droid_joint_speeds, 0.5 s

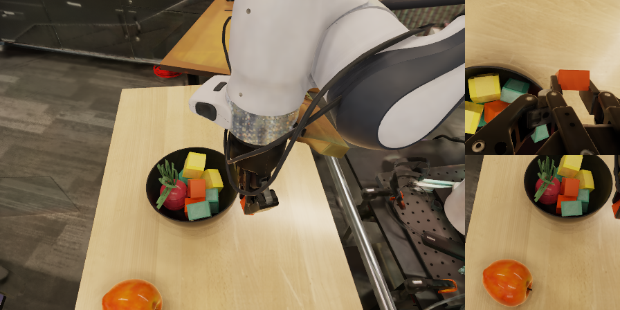R joints -1 1 5 -128 0 133 -6, 537 40 100, 5 1 -100, -18 98 0, 28. Camera 594 339 552, -7 -66 -75, -99 10 0

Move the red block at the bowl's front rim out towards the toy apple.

[0.00, 0.00, 0.00, 0.00, 0.00, 0.00, 0.01, 1.00]
